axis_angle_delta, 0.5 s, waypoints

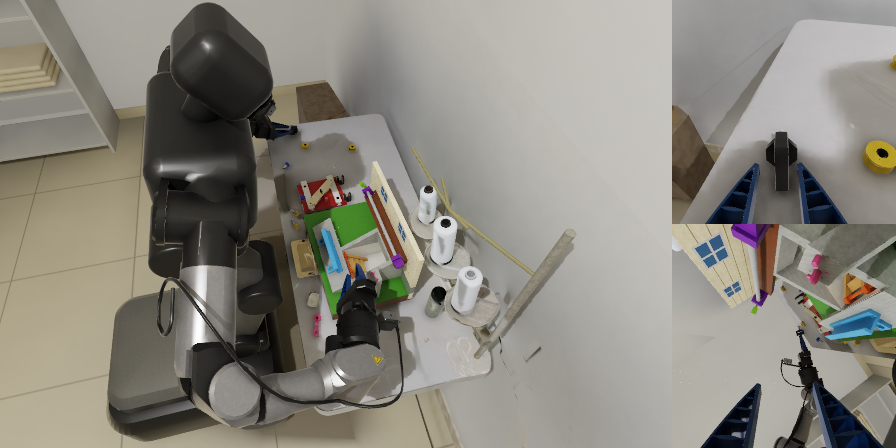R 266 -209 222, 23 93 -29, -53 -13 -84, 39. L 212 575 34, 90 21 -38, 23 -97 0, 27. Camera 115 -677 1085, 14 58 -80, 97 -23 0

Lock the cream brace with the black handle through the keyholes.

right position: 0.0 0.0 0.0; rotation: -0.97 0.25 -0.05 0.1; gripper: 3.9
left position: 1.4 0.2 -0.7; rotation: -0.30 0.50 -0.81 0.3; gripper: 2.6
